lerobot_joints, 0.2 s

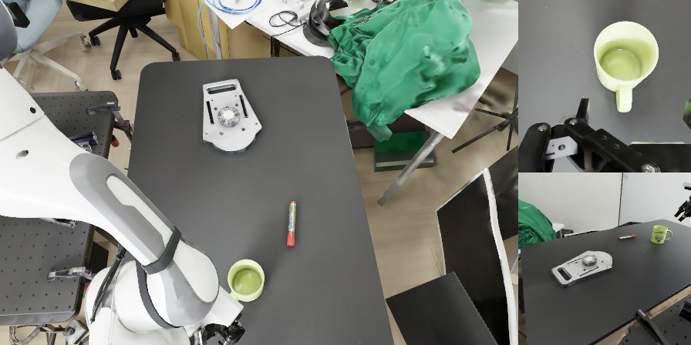R joints -27 37 -19 -106 54 126 51, 513 -361 155, 33 38 -87, 75 -66 0, 88. Camera 582 -455 927, 3 46 -89, 100 -6 0
{"j1.pos": -26.6, "j2.pos": 37.1, "j3.pos": -19.2, "j4.pos": -105.6, "j5.pos": 53.7, "j6.pos": 125.9, "j7.pos": 50.9, "grip.pos": 100}

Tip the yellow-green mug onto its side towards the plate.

{"j1.pos": -26.6, "j2.pos": 37.1, "j3.pos": -19.2, "j4.pos": -105.6, "j5.pos": 53.7, "j6.pos": 125.9, "j7.pos": 50.8, "grip.pos": 95}
